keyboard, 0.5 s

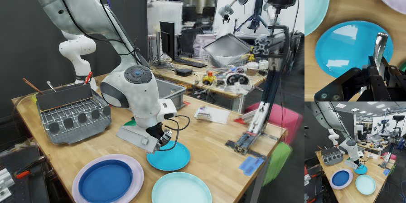R -7 457 566, 11 94 34, -84 -10 53, 14. Camera 540, -2 43 90, 100 5 0

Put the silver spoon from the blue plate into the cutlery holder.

> a46 r34 w43 k1 e8 j9 x14
